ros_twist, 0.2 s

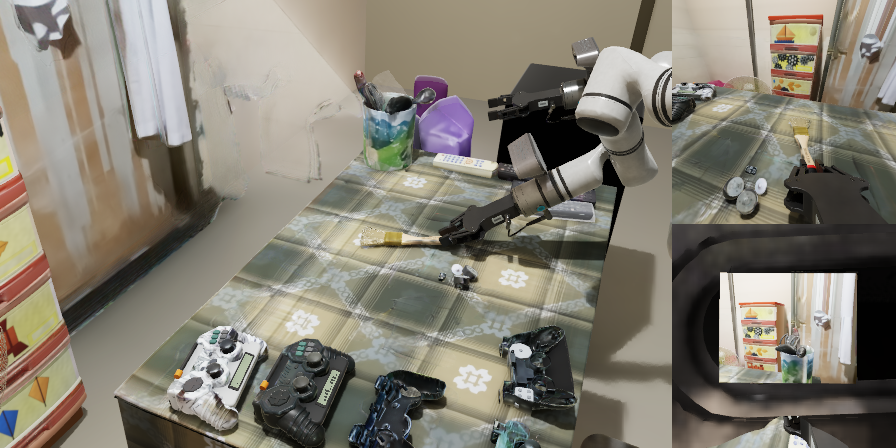R 433 -318 145, 92 27 -27, 28 -96 0, 66. L 409 22 23, 78 29 -56, 35 -94 0, 19. Camera 146 961 634, 39 -76 -52, -89 -46 0

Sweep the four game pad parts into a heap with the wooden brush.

right_twist: {linear: {x: 0.000, y: 0.000, z: 0.000}, angular: {x: 0.00, y: 0.00, z: 0.00}}
right_gripper: {position: 0.066}
left_twist: {linear: {x: 0.002, y: -0.002, z: -0.031}, angular: {x: 0.00, y: 0.00, z: 0.00}}
left_gripper: {position: 0.000}
